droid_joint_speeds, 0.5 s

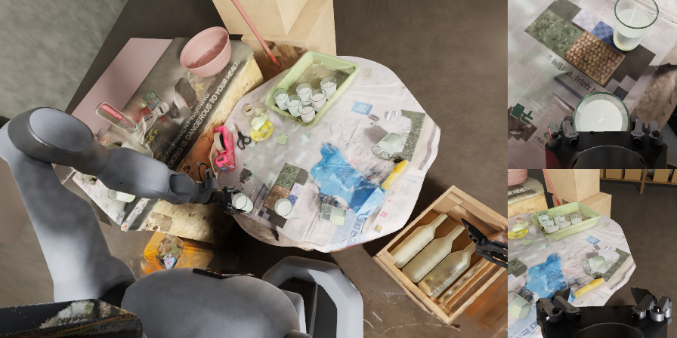R joints -130 50 108 121 51 -36 -54, 299 -458 307, 76 29 -58, 35 -94 0, 90. L joints 118 71 -25 -118 -90 -15 1, 342 189 58, 11 -35 -93, -95 -30 0, 68. Camera 151 -217 868, 36 40 -84, 17 -91 -37

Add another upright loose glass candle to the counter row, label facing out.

[0.00, 0.00, 0.00, 0.00, 0.00, 0.00, 0.00, 0.00, -0.01, -0.03, -0.01, 0.00, 0.02, 0.02, 0.00, 0.48]
